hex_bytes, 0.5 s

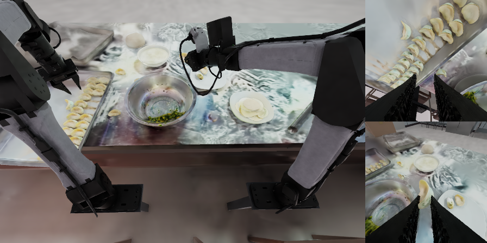R 29 372 541, -55 52 66, 78 3 63, 22. L -400 405 405, -1 100 0, 78 0 62, 36. Camera 541, 1 84 54, 100 -1 0

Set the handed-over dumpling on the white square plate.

82BB0B85E72873987AC6294F7038917EE80A94B9B1
